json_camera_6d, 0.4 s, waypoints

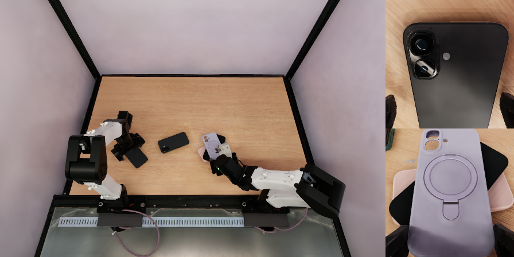R 123 137 983, -25 -28 93, 94 -30 17, 76. L -297 113 1021, -2 50 86, 72 -59 36, 93. Camera 962, 1 -49 -87
{"right": {"position": [0.123, 0.137, 0.983], "rotation": [-0.234, -0.912, -0.336, 0.939, -0.302, 0.165], "gripper": 0.076}, "left": {"position": [-0.297, 0.113, 1.021], "rotation": [-0.689, -0.632, 0.354, 0.724, -0.590, 0.357], "gripper": 0.093}}

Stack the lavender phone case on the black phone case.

{"right": {"position": [0.129, 0.138, 0.983], "rotation": [-0.228, -0.907, -0.353, 0.942, -0.297, 0.156], "gripper": 0.036}, "left": {"position": [-0.295, 0.115, 1.021], "rotation": [-0.696, -0.624, 0.356, 0.718, -0.599, 0.354], "gripper": 0.094}}
